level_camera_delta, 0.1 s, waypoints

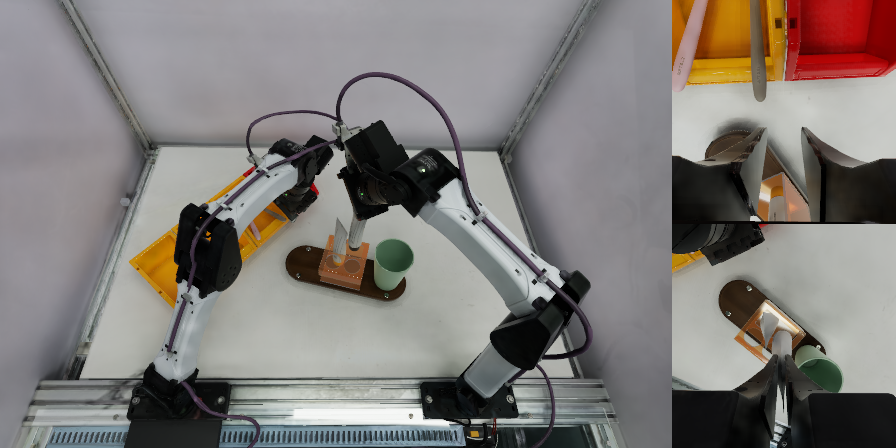R 60 592 432, -28 79 55, 89 0 45, 8. L -83 765 543, -27 91 32, 66 -6 74, 32. Camera 862, 2 83 55, 100 -3 0

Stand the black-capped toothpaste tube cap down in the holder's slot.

R500498499501500500492 L486505491493496504499
